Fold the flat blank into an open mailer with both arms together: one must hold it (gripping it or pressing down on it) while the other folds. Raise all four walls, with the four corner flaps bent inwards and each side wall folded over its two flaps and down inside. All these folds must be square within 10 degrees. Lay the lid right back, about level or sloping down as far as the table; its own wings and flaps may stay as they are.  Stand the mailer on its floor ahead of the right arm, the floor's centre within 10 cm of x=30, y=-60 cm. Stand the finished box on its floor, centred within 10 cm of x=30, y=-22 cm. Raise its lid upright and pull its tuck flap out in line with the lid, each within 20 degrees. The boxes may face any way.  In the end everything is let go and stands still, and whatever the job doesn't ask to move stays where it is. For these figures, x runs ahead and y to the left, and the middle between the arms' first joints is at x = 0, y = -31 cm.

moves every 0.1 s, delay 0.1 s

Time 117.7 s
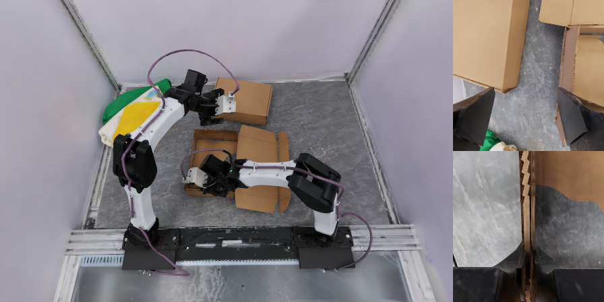C561 R477738334449586503508501600006 L484704407561574529498538407073

R504501501 L494527496478496503500
R504501501 L497517497482497502500
R504501501 L499511503484497500500
R504502501 L498515504485497500500
R504502501 L496521500484497501500
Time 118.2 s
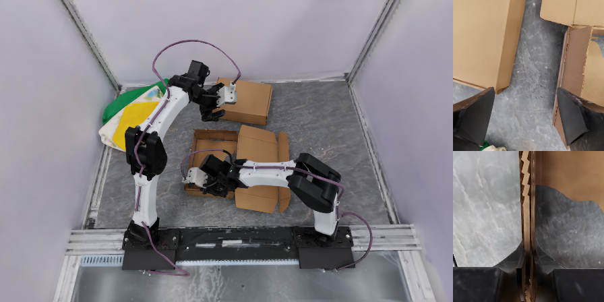C561 R477738334449586503508501600006 L484706411559578521502524403073

R504502501 L495522498484498502500
R504502501 L497519499485498501500
R504501501 L498518499486498501500
R504502501 L496520495487498501500
R504501501 L495521493488499501500
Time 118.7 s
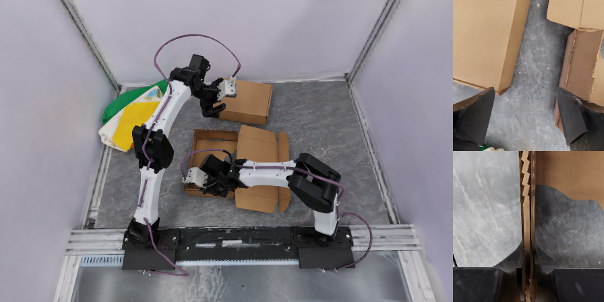C561 R477738334449586503508501600006 L484706414559579518505518402073

R504501501 L495521491489500501500
R504501501 L496520493490500501500
R504501501 L497519495491500501500
R504502501 L497520496492500501500
R504501501 L497519495493500501500
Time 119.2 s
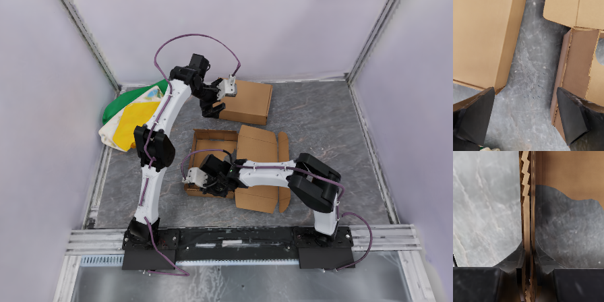C561 R477738334449586503508501600006 L483707413558580514505514401073

R504502501 L497513496495500501500
R504502501 L499505497
R504501501 L501503497
R504501501 L501502499
R504501501
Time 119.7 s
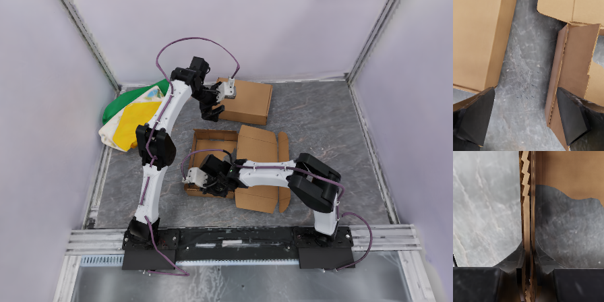C561 R477738334449586503508501600006 L482711412558581510506508400073

R504502501
R504501501 L497510489503505501500
R504501501 L492519477506509502500
R504501501 L491521471508511502500
R504501501 L495498481517511499500
R504501501 L503484497521508496500
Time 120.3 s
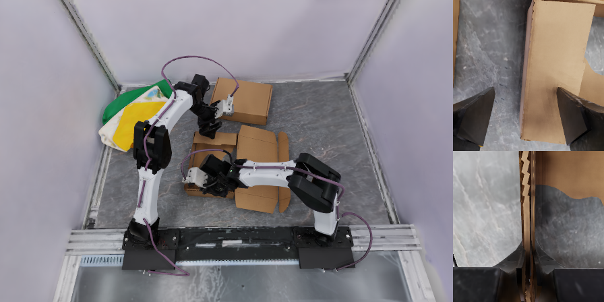C561 R477738334449586503508501600006 L478726400553585497500496400073

R504501501 L506489499519506496500
R504501501 L506500503513504497500
R504501501 L506509504509503498500
R504502501 L507502507508503498500
R504501501 L507503510505503499500
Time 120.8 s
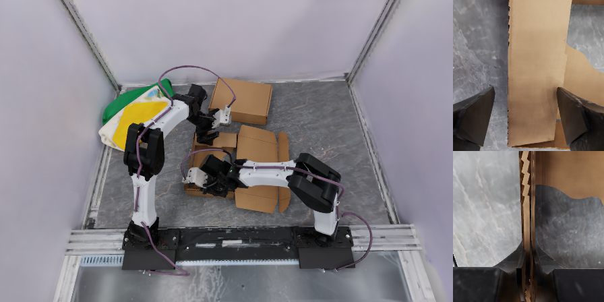C561 R477738334449586503508501600006 L477731396555583501497504400073

R504502501 L507504511502503499500
R504502501 L507508511499503499500
R504501501 L506509510498503499500
R504502501 L506507506498503500500
R504502501 L505502505498503500500
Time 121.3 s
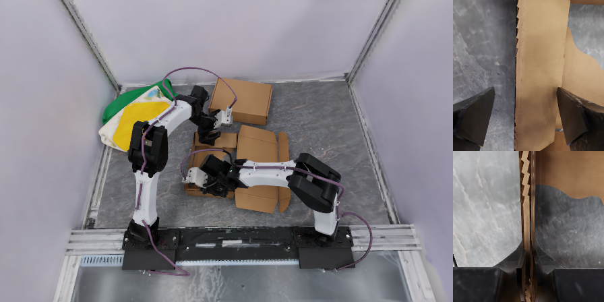C561 R477738334449586503508501600006 L478736398555583499496501400073

R504501501 L504500507
R504501501 L504500507499502499500
R504501501 L503502506498502499500
R504502501 L502500505
R504502501 L501498505
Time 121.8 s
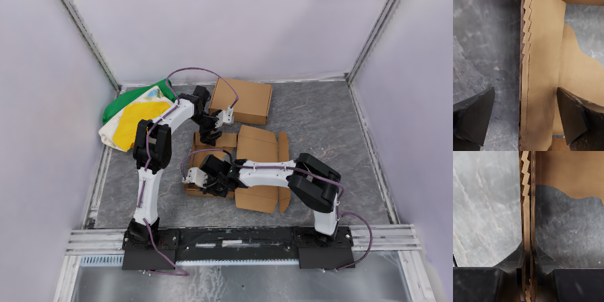C561 R477738334449586503508501600006 L479739399555583495496497400073

R504501501 L500495503
R504502501 L500493504
R504502501 L500493505
R504501501 L500493506502502499500
R504501501 L500494505
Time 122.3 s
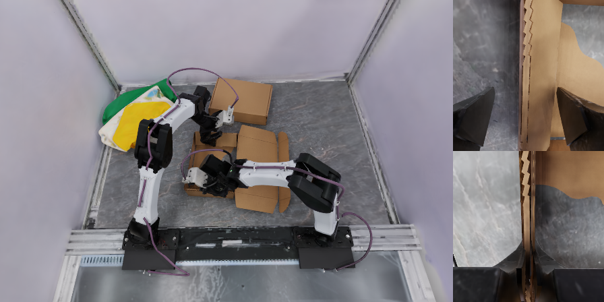C561 R477738334449586503508501600006 L479739399555583494495496400073

R504502501 L500497503
R504501501
R504502501 L500502498
R504501501 L500502499
R504501501
